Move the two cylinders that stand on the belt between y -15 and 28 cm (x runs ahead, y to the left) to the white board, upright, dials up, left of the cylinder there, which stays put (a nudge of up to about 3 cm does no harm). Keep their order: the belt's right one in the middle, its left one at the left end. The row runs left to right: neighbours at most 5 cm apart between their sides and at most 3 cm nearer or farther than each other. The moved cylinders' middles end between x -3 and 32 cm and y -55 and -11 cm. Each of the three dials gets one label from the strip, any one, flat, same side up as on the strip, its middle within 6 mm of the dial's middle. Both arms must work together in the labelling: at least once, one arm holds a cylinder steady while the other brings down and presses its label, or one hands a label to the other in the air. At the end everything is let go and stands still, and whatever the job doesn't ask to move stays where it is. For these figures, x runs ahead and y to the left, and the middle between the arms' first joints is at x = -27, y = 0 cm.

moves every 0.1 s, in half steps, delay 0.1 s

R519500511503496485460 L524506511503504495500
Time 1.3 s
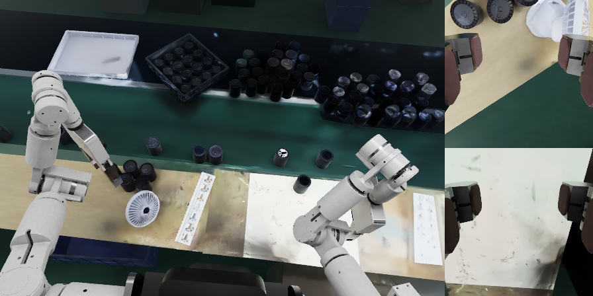C561 R612777323500600500491500400101e566733303 L396750363502600490571491430102e366708338

R542500520509492470460 L548510526510508490500
R551502525511486456500e482568439 L567516534512512486500e480502494
R557506530512484447493e490592413 L580520539513516485500e478504492
R562508533513482439495 L580522543514516483500
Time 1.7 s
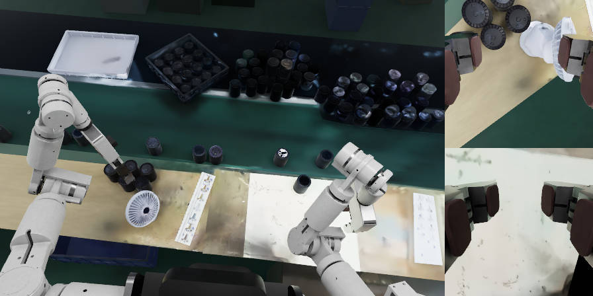C561 R622778329529595509500509400047e563744290 L409754370511599497564491423102e366710337

R560510537516482435508 L592522546515518481500
R543512532526480435500e536626296 L595524546516518480500
R535514527532478432500e593622263 L596524547515518479500
R524514514537466436506 L595524546514518480500
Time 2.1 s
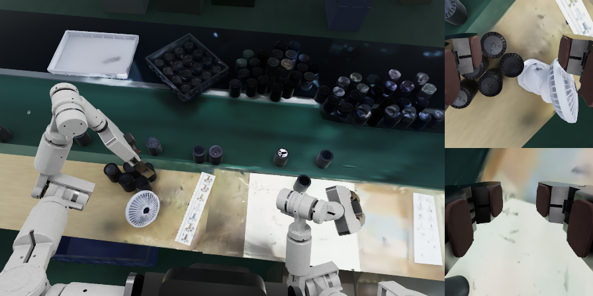C561 R633778338568566532520525405057e572764252 L430759380527596506551492414102e367716336

R510516507539456440500 L595524546515516481500
R496516492535442449500 L595524546516516480500
R489516485528432456500 L595524546516518480500
R482506473521426466500e788346347 L595524546515518481500
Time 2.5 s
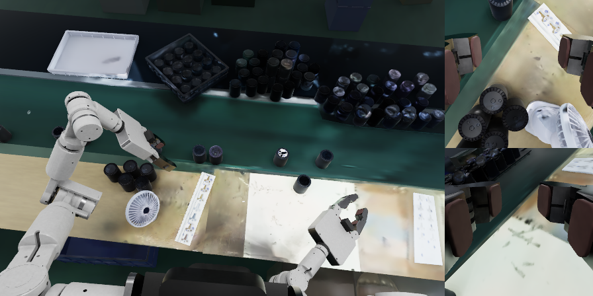C561 R632780340563524574564537433058e617762205 L451764390542590513538496408102e371724333

R474500470512422472500e770302412 L595526546514516480500
R468496466503420478500 L595530546514516480500
R462494467496420481505 L592534546515518481500
R461490465491424482500 L587542543513514482500
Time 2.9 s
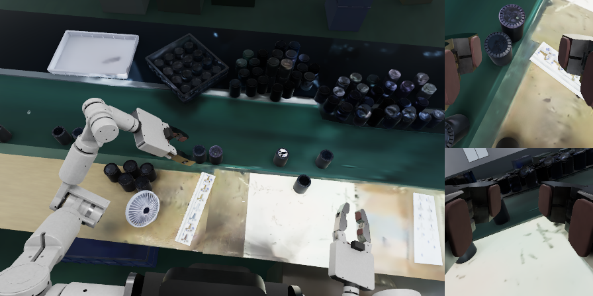C561 R624778334514512598594530483057e665722192 L472770399556581516525502403102e376732330

R458488466488426482500 L584550541507510483500
R457486470485434483500 L571552534504508483500
R459486472485440483506 L560552529502506487500
R457486478489450485500 L547546523502504489500
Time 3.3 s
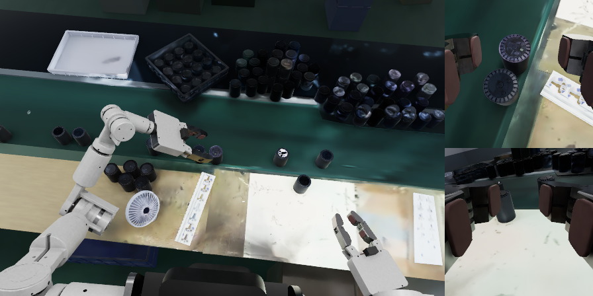C561 R612778326466523591593523529055e682684201 L487781407566574515518503402102e381737327

R463488484490460486500 L540536520501504491500
R477492491496478492506 L520518514
R494494501501494496500e503486514 L503502507
Re504496512 L499496504
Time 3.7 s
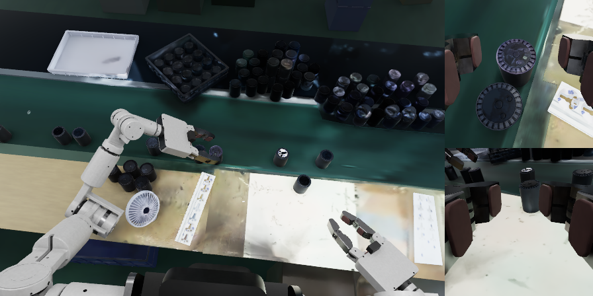C561 R608776325452529583588518545051e683670203 L492787408569571513517502401102e384739326

R497502498500500500505 L499496504
L498496506
L498496506
hold
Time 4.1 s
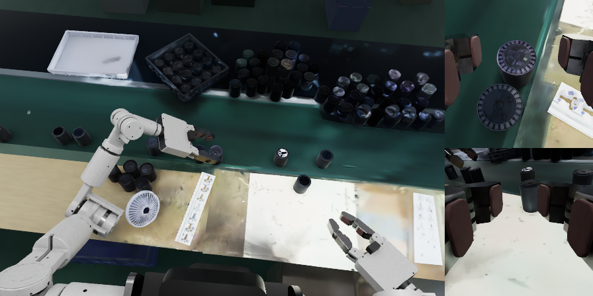C561 R608776325452529583588518544055e683670204 L492787409569571513517502401102e384739326

hold
hold
hold
R500500500500500500506
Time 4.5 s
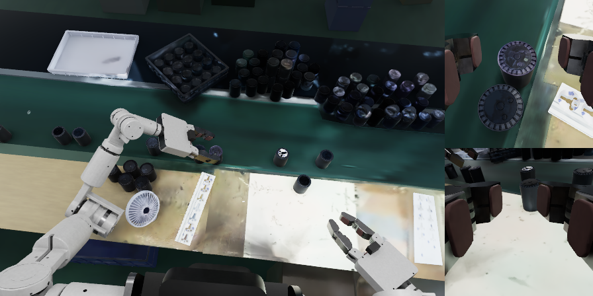C561 R608776325452529583588518544058e683670204 L492787409569571513517502401102e384739326

hold
hold
R501500498500500500505
hold
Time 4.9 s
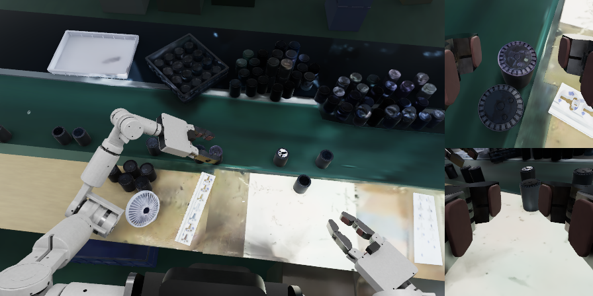C561 R608776325452529583588518544058e683670204 L492786409569571513517502401102e384739326

hold
hold
R500500500500500500505
hold
